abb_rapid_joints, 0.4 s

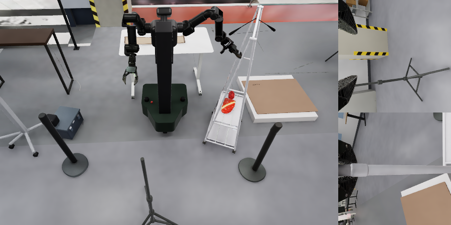R joints 159 -48 -75 -120 -4 45 10, -142 -826 236, -31 -76 -57, 93 -37 -1, 17. L joints -41 171 -174 -120 5 31 3, -622 320 306, -81 11 -57, -14 -99 1, 75. Camera -2101 32 1717, 63 -3 -77, -3 -100 1
T_ROB_R: MoveAbsJ [159.2,-47.9,-75.3,-120.1,-4.3,45.4,10.0], vmax, fine, tool0;
T_ROB_R: g_MoveTo 16.7;
T_ROB_L: MoveAbsJ [-41.1,171.0,-173.8,-119.7,5.1,30.8,2.8], vmax, fine, tool0;
T_ROB_L: g_MoveTo 74.6;

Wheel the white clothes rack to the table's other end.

T_ROB_R: MoveAbsJ [158.3,-48.4,-78.9,-120.9,2.8,46.0,13.9], vmax, fine, tool0;
T_ROB_R: g_MoveTo 0.0;
